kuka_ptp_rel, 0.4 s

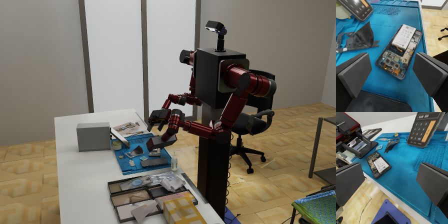R joints 104 -97 39 90 -3 -45 -149, 404 -65 84, 62 60 -51, 54 -79 -28, 78. L joints -108 -102 110 -87 -34 83 56, 463 139 54, 11 -71 -70, -99 -15 -1, 62. Camera 953 1673 862, -33 -88 -34, -94 35 0

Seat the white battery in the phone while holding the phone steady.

R: PTP_REL {A1 19.07, A2 -2.24, A3 -13.93, A4 -9.51, A5 15.93, A6 -11.18, A7 2.14}
L: GRIP(62.0)
